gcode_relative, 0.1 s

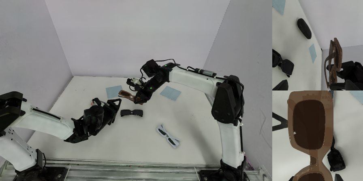R 327 -15 177, 5 57 -82, 93 -31 -17, 46. L 285 92 167, 88 -43 -20, 5 -33 94, 75. Camera -178 -8 679, 76 0 -66, 1 -100 1

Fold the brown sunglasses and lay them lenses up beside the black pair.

T1 G91 G1 X-2.3 Y0.0 Z-5.1 A-0.9 B-0.4 C1.1 S35.2
T2 G91 G1 X-3.4 Y4.3 Z4.3 A-0.1 B-0.1 C0.0 S75.8
